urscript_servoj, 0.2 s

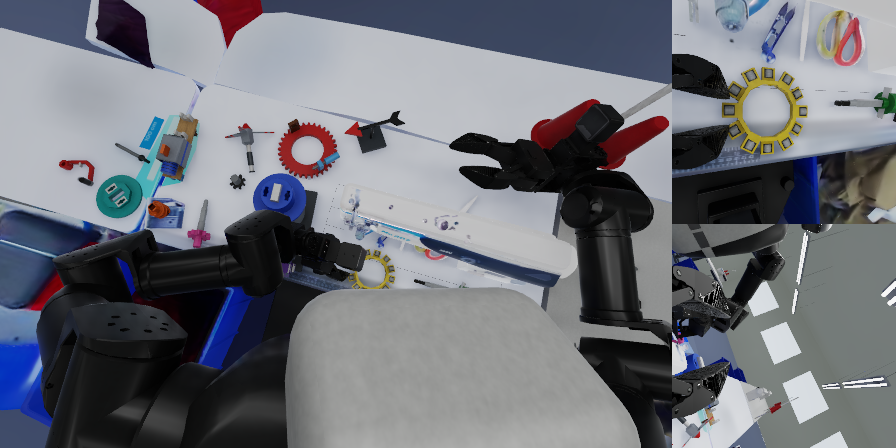R joints 149 -146 -156 -79 -56 26 91, 418 -91 340, -23 94 25, 87 31 -38, 53. L joints -13 49 -59 -134 -7 55 -46, 219 43 25, -4 -50 -87, -100 6 0, 30. Camera 149 58 863, 20 5 -98, 24 -97 0
servoj([2.5962, -2.5436, -2.7217, -1.3775, -0.9712, 0.4595, 1.5881]) # right
rq_move(109) # right
servoj([-0.2227, 0.8588, -1.0220, -2.3456, -0.1250, 0.9675, -0.7946]) # left
rq_move(172) # left

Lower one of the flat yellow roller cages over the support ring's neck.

rq_move(107) # right
servoj([-0.2256, 0.8481, -1.0298, -2.3326, -0.1315, 0.9629, -0.7897]) # left
rq_move(174) # left
